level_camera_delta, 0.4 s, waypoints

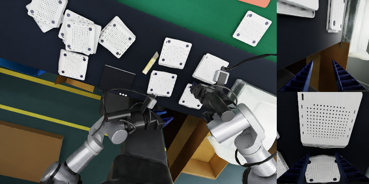R 266 731 -360, 0 100 0, 96 0 -30, 63. L 141 742 -518, 86 50 -10, 50 -86 -6, 48. Camera 751, 0 88 -47, 100 -1 0

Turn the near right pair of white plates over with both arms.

R494504480500500500499 L500500500500500500499
